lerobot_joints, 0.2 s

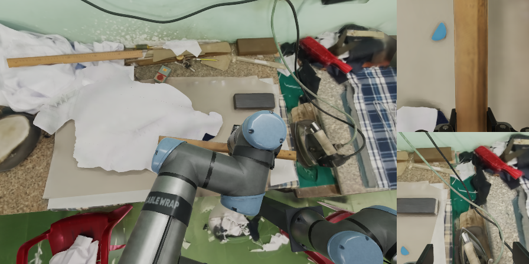R joints -73 -53 -112 -78 81 16, 370 -378 420, 48 -2 -87, -3 -100 0, 88. L joints -113 -88 -120 -62 88 78, 343 6 141, -1 -3 -100, -98 19 0, 35. Camera 291 159 748, 20 -6 -98, -9 -100 4
{"right_j1.pos": -73.0, "right_j2.pos": -52.9, "right_j3.pos": -111.6, "right_j4.pos": -77.9, "right_j5.pos": 80.9, "right_j6.pos": 16.1, "right_grip.pos": 100, "left_j1.pos": -112.7, "left_j2.pos": -87.7, "left_j3.pos": -119.7, "left_j4.pos": -62.3, "left_j5.pos": 88.0, "left_j6.pos": 77.8, "left_grip.pos": 40}

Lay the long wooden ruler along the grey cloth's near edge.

{"right_j1.pos": -73.0, "right_j2.pos": -52.9, "right_j3.pos": -111.6, "right_j4.pos": -77.9, "right_j5.pos": 80.9, "right_j6.pos": 16.1, "right_grip.pos": 100, "left_j1.pos": -122.2, "left_j2.pos": -82.0, "left_j3.pos": -129.6, "left_j4.pos": -57.4, "left_j5.pos": 88.2, "left_j6.pos": 58.7, "left_grip.pos": 0}
